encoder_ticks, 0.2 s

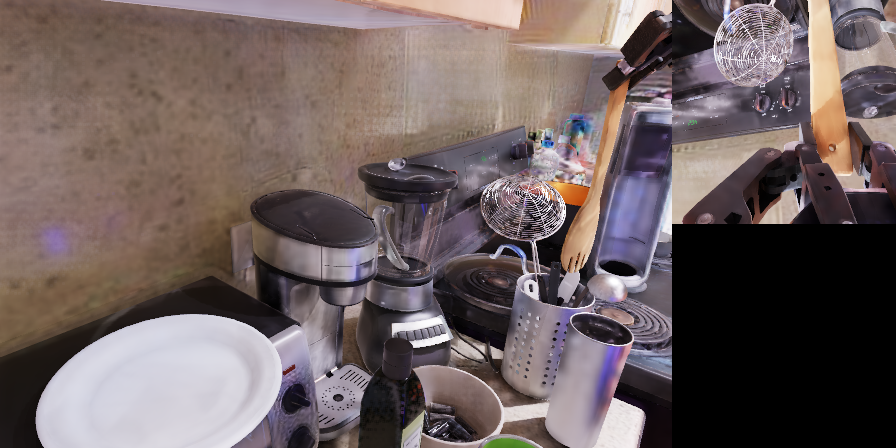R joints -5 -50 -15 -141 -17 137 5, 418 -192 515, 65 -23 -72, 33 94 0, 26. Camera 292 505 527, 62 -70 -35, -74 -67 3
1991,1476,1875,441,1858,3602,2105,26

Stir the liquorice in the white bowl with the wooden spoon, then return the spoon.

1984,1471,1864,424,1852,3614,2098,0
